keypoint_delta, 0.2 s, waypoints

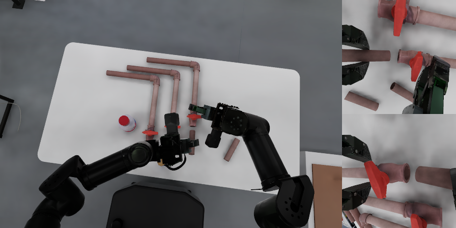R 113 938 229, -41 83 38, -87 -48 9, 42. L 94 922 66, 41 89 17, 90 -43 5, 25. Camera 964, 0 98 21, 100 0 0

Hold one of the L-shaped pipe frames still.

R498503505464480502537520495 L500505511475512496520490499
